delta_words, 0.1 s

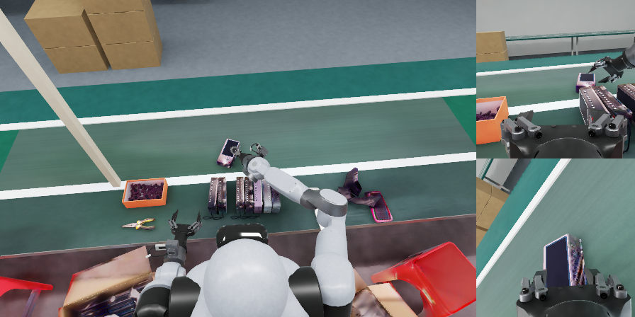R -44 1215 881, -36 58 73, 67 70 -23, 60. L -233 1127 512, 8 28 96, 100 0 -9, 90. Camera 1256, -2 82 57, 100 2 0

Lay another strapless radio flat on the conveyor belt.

R right 2 up 17 near 4 tipaway 0 open 2
